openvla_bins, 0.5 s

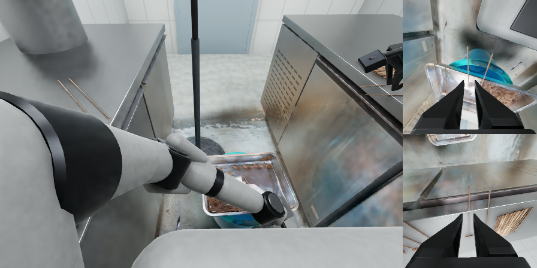R 527 -136 487, 26 57 78, 6 -82 58, 21. L 245 294 644, 15 53 83, -94 33 -4, 20. Base. Camera 1094, 0 -70 -71

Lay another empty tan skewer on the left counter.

126 141 149 127 129 130 61 138 156 141 127 129 128 60 128 128 128
